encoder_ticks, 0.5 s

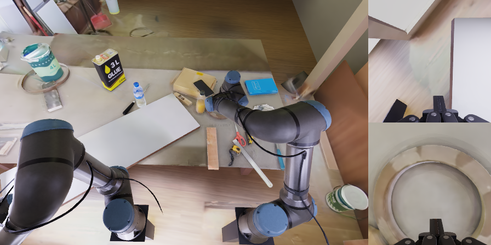R joints -70 -123 -92 -41 87 110, 721 -193 72, 23 0 -97, -97 0 -23, 2. L joints 20 -99 -126 -47 90 -16, -23 755 48, 1 0 -100, 81 58 1, 0. Camera -119 47 1057, 56 0 -83, 2 -100 1
1256,648,1003,1579,3032,3299,2,2271,925,609,1519,3074,1867,0

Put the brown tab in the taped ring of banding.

1251,591,991,1654,3031,3289,0,2270,885,593,1574,3076,1866,0
